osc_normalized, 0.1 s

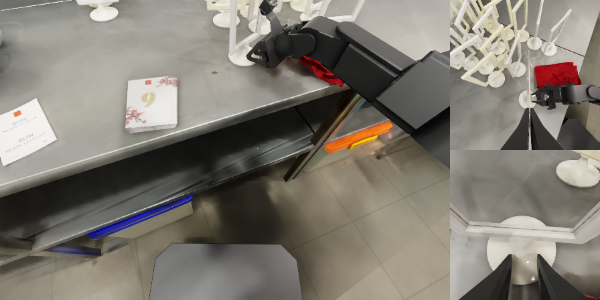R 730 -56 18, 49 64 -60, 79 -61 0, 28. L 728 -6 374, 47 -44 -76, -67 -74 2, 1. Base. Camera 220 25 366, 50 -1 -87, 1 -100 2

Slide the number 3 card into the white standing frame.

[0.000, 0.000, 0.000, 0.000, 0.000, 0.000, 0.40, 0.004, -0.002, -0.012, 0.000, 0.000, 0.004, 1.00, 0.000, 0.000, 0.000]
